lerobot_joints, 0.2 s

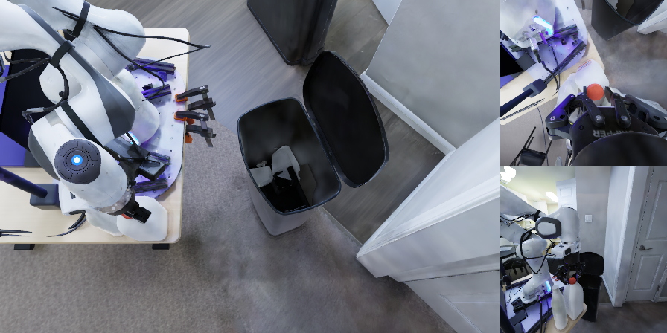R joints -41 -46 -39 -165 -35 121 71, 61 -305 242, -3 -2 -100, 85 -52 -2, 46. Camera 336 -501 1206, 0 30 -96, 100 -1 0
{"j1.pos": -41.3, "j2.pos": -46.3, "j3.pos": -38.8, "j4.pos": -164.9, "j5.pos": -34.6, "j6.pos": 120.6, "j7.pos": 71.2, "grip.pos": 53}

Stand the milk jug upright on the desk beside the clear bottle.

{"j1.pos": -40.9, "j2.pos": -46.7, "j3.pos": -39.4, "j4.pos": -165.8, "j5.pos": -34.8, "j6.pos": 121.9, "j7.pos": 70.4, "grip.pos": 74}
